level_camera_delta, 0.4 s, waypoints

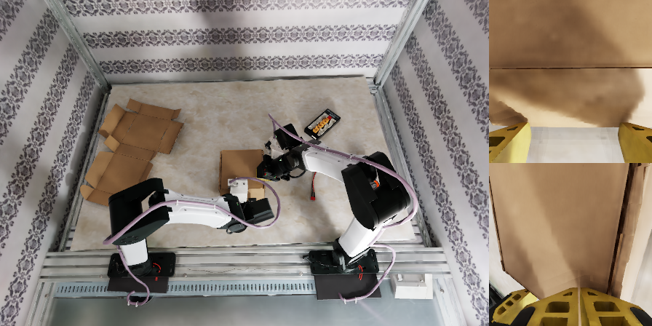R 29 873 436, -63 78 4, 78 62 5, 0. L -43 909 357, -3 80 60, 100 2 1, 59. Camera 936, -2 87 49, 100 2 0

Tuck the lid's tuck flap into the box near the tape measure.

R495488514500501496500 L500501499499500500501
